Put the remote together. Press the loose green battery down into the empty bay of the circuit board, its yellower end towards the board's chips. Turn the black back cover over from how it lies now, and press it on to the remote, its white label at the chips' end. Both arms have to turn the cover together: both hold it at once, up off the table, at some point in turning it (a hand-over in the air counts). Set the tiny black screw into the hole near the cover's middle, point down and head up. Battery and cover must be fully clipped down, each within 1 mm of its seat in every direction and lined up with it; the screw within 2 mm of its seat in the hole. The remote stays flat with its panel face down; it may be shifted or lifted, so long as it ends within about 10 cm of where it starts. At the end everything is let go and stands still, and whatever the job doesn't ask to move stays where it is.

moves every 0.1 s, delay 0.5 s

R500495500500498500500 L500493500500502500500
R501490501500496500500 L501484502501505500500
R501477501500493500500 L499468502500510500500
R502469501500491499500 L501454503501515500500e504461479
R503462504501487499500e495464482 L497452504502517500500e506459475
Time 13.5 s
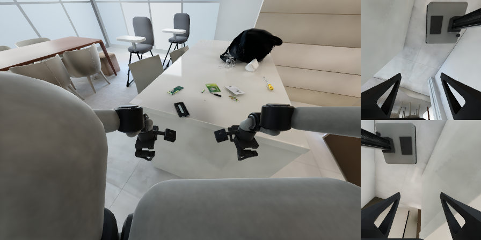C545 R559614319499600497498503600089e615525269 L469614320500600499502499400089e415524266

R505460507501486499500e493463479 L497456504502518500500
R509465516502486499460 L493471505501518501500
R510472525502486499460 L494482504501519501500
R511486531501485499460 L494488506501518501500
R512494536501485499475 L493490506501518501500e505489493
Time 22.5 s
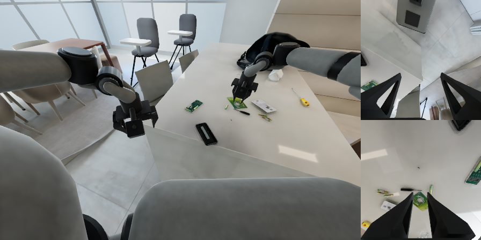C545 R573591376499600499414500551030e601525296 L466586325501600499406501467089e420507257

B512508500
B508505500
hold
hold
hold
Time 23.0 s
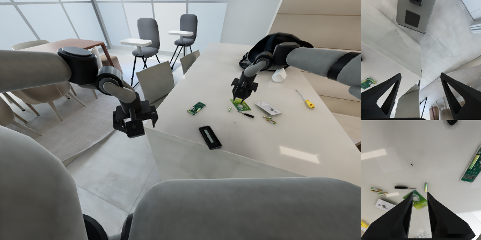C545 R569593376499600499415500552030e597526296 L462587326501600499405501468089e416509258

hold
R500505502501500499500
R501509504502500499500
R501519507503501499500
R501526509503502499500
R499522505
R499518505501502499500
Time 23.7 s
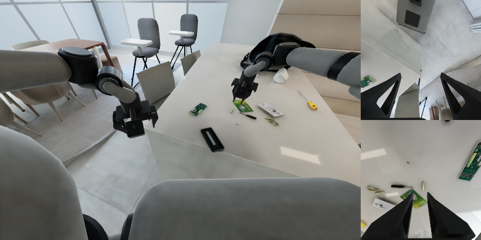C545 R570596376500600500414500551030e597530296 L463591325501600499405501467089e416512257

R501516507503502499500
R500516507503502500500
R500515504
R500511502
R500508503501501500500
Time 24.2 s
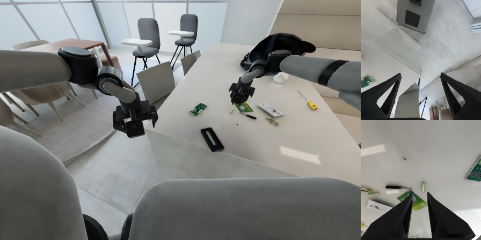C545 R571605379504600503415501552030e597533297 L463591325501600499405501468089e416512257

R500506504
R499506504
R499507503
R499507503501501500500
R499505502
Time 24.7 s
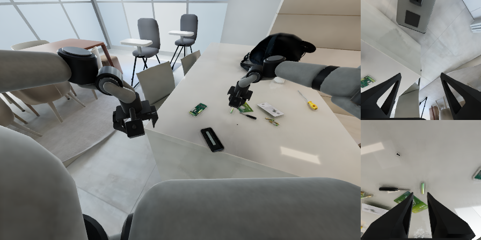C545 R572609381505600506415501553030e596536298 L463591325501600499405501467089e416512257

R499505502
R500506501
R499505501
R500504501
R500502502
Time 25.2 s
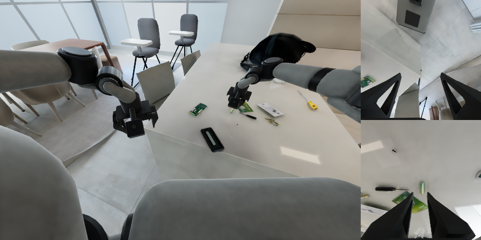C545 R572611383506600508416501554030e595537299 L463591325501600499405501468089e416512257

R499502501
R498502501
R499502500
hold
hold
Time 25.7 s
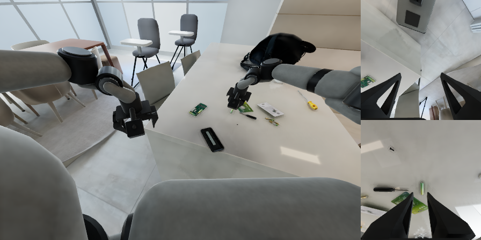C545 R572612383506599508416501554030e595537299 L463591325501600499405501468089e416512257

hold
hold
R500502500
R500504500
R500506501
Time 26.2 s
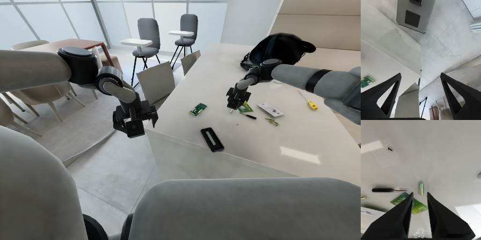C545 R572612383505600508416500554030e595538300 L463591325501600499405501468089e416512257

R500506501
R499505501499500501500
R499504501
R499504500
R498505500
R498505500
R499505500
R499505500
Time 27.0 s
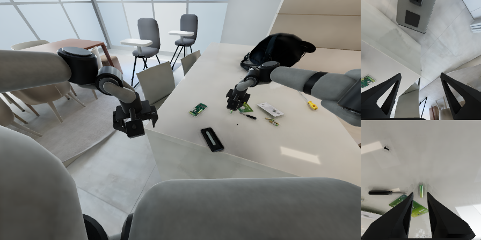C545 R572615384505600507417500555030e594539300 L463591325501600499405501468089e416512257

R500503500
R499503500
R499503500
R499504500
R499504500
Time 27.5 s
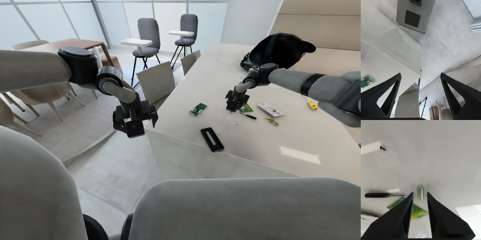C545 R572617384505600507416500555030e593540301 L463591325501600499405501468089e416512257

R499504500
R499504500
R499505500
R500500500
R500500500
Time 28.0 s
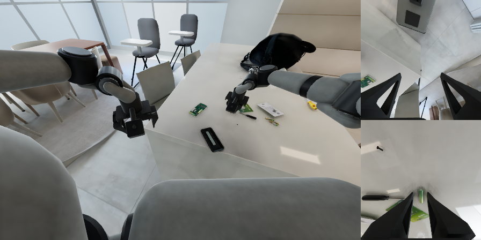C545 R572619384505600507416500555030e593541301 L463591325501600499405501468089e416512257

hold
hold
hold
hold
R499500500500500500495
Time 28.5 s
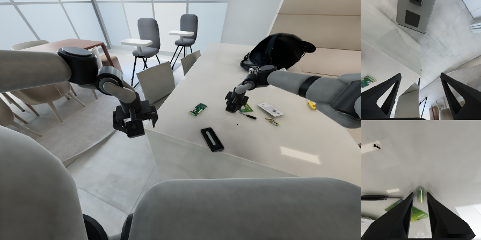C545 R572619384505600508416500555030e593541301 L463591325501600499405501468089e416512257

R499500500500500500495
R500500500500500500490
R500500500500500500490
R500500500500500500490
R500500499500500500492
R500500500500500500494
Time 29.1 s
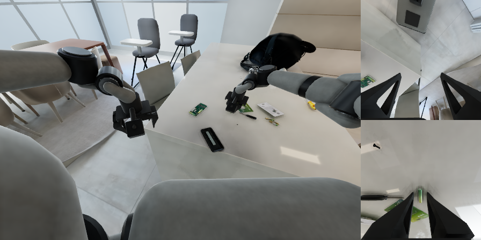C545 R572619384504600508416499555025e593541301 L463591325501600499405501468089e416512257

R501500500500500500495
R501500500500500500495
R500500500500500500495
R500500499500500500495
R500496499500500500505
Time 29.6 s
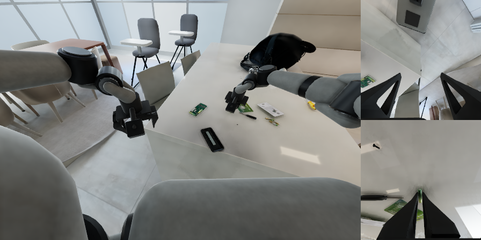C545 R572619384504600508416499555007e593541301 L463591325501600499405501468089e416512257

R501492500
R495486501
R493481500
R480479502501502499500
R472483501501503499500
R479492499
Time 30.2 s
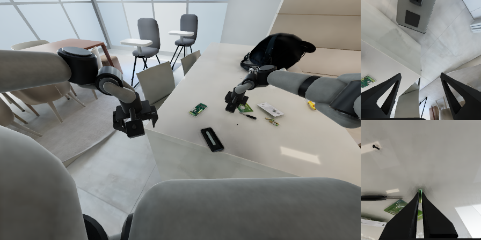C545 R571619384503600507416499554006e593541301 L463591325501600499405501468089e416512257

R478497500500501500500
R471500500499503499500
R461500499
R455498500500501500500
R458498501
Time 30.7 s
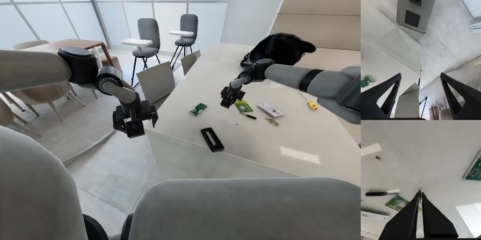C545 R562611384504600508417498556007e592538301 L463591325501600499405501468089e416512257

R461499500500502500500
R475500499
R474500499499501500500
R469500499499503499500
R462500499
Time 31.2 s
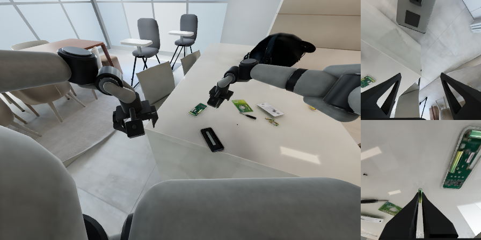C545 R547611385505600508420499561007e587539304 L463591325501600499405501468089e416512257

R471500498
R477500500500501500500
R483501501e485495505
R483502502e484495505
R480500501501501500500
